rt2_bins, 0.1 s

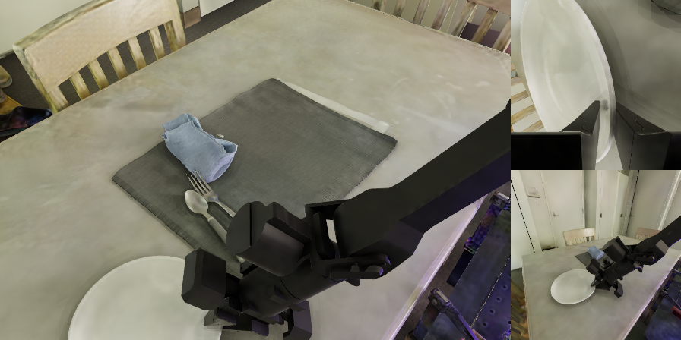R 397 346 30, 51 45 -73, -55 -48 -68, 6. Camera 187 510 569, 46 -54 -71, -76 -65 0

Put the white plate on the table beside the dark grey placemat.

0 128 128 128 128 128 127 255
